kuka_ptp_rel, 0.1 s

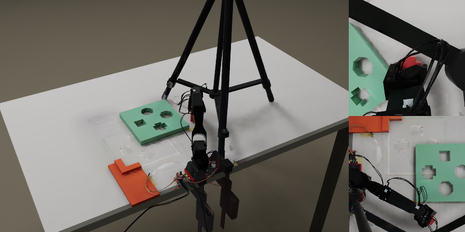R joints 27 50 -55 76 -190, 196 -107 45, 30 -14 -94, -60 -79 -7, 41. Camera -804 525 872, 71 -39 -59, -48 -88 0

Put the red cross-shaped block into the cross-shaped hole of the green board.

PTP_REL {A1 -0.01, A2 -0.66, A3 -3.59, A4 2.82, A5 0.06}
GRIP(0.0)
